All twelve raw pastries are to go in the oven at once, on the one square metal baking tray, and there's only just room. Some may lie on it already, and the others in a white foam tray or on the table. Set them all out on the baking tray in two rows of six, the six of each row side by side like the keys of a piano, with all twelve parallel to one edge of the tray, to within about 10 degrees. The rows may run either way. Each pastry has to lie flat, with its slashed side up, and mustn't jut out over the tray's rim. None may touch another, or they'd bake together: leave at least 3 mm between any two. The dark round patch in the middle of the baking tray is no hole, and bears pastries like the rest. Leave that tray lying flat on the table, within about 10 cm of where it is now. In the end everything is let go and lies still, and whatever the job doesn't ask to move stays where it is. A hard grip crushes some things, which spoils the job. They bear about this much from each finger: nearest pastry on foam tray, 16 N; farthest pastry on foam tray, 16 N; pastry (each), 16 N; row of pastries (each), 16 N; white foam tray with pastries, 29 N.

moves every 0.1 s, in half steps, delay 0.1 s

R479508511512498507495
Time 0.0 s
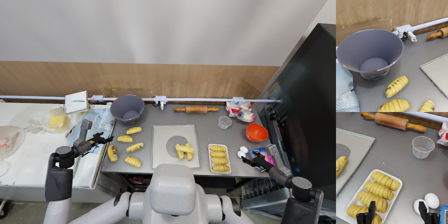C551 R613698329471559575593499536070e612708218 L402698360532560574592500460070e385693238

R459514526525496513495
R425524543541488523494
R403530556553484530500e417598493
R390532562547472534500e440572506
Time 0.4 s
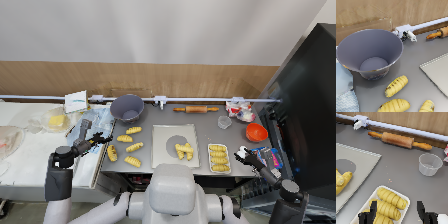C551 R603702336462538584591500541064e605720219 L402698360532560574592500460070e385693238

R390536562537464533500
R396532571528452527500
R397530573519442524500
R398532571506436506500
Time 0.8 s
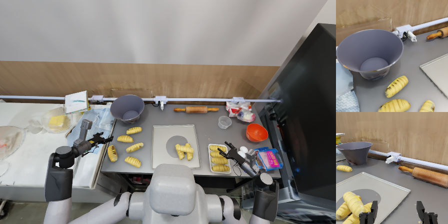C551 R580708350433505574574504567063e603729228 L402698360532560574592500460070e385693238

R395536568496432492500
R408536550487442470500
R425540532484454450500
R438534512486464438500e569350604
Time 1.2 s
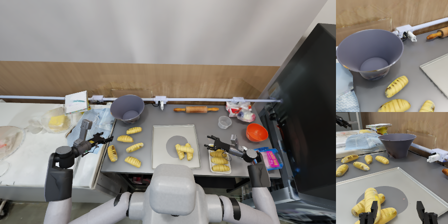C551 R560717361409517538539504592063e623719255 L402698360532560574592500460070e385693238

R453530502489474430500e534394589
R457526489492482427500
R449512484496486428500
R442498477499488432500
